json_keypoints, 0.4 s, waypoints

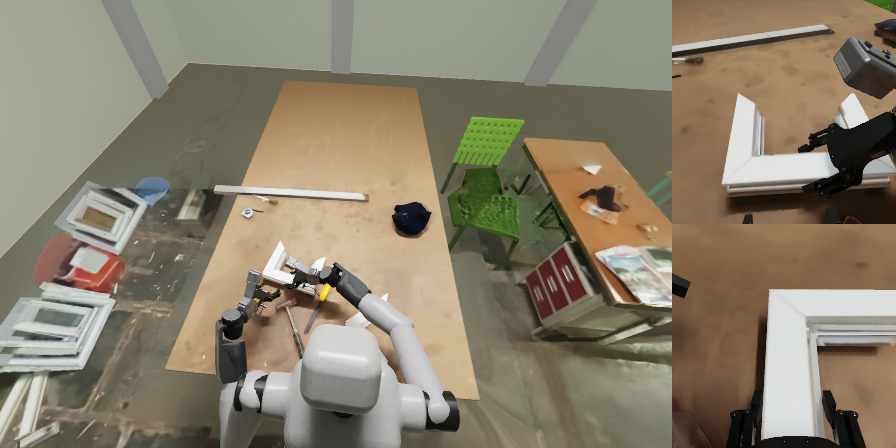R 494 262 50, 21 74 -64, 97 -26 2, 56. L 409 325 120, 78 -22 -58, -28 -96 -1, 70. Camera -84 29 1221, 62 3 -79, 8 -100 2
{"right": {"points": [469.0, 172.8, 126.7, 457.3, 271.5, 49.4, 531.1, 251.7, 50.5]}, "left": {"points": [315.3, 350.7, 190.2, 396.7, 281.2, 119.5, 421.6, 368.1, 120.6]}}

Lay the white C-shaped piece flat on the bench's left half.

{"right": {"points": [467.7, 175.1, 105.8, 472.0, 269.1, 28.6, 511.8, 258.4, 28.8]}, "left": {"points": [315.4, 350.7, 190.1, 396.8, 281.3, 119.4, 421.7, 368.2, 120.5]}}
